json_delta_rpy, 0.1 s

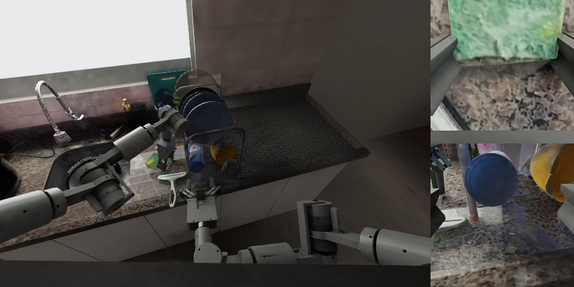R 480 56 143, 94 11 -32, 12 -99 0, 74. L 648 238 15, 5 18 -98, 95 -32 -1, 62. Base. Camera 106 -1 786, 66 0 -75, 1 -100 1

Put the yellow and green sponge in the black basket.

{"left": {"position": {"x": -2.3, "y": 4.4, "z": 10.0}, "rotation": {"roll": -0.2, "pitch": 0.0, "yaw": -0.5}, "grip": 0.77}, "base": {"forward": 0.1, "left": -0.2, "turn_left": -0.1}}
